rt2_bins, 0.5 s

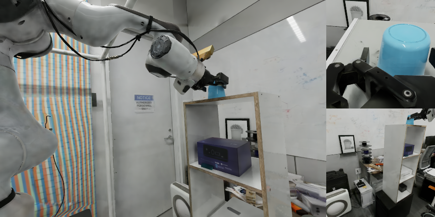R 666 -106 350, 96 16 -25, 16 -99 -1, 88. Camera 139 -447 254, 57 82 4, 82 -57 -6

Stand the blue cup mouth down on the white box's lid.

0 129 128 128 128 128 128 0
